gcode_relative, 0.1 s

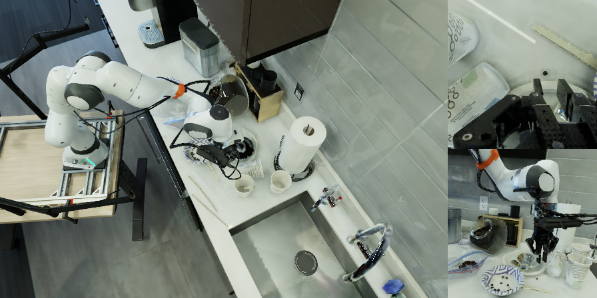R 651 -145 98, 3 -9 -100, -81 59 -8, 24. Camera 625 -707 1307, 2 46 -89, 100 -6 0

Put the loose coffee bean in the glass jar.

G91 G1 X-0.5 Y1.3 Z-0.1 A0.3 B0.2 C1.1 S23.4
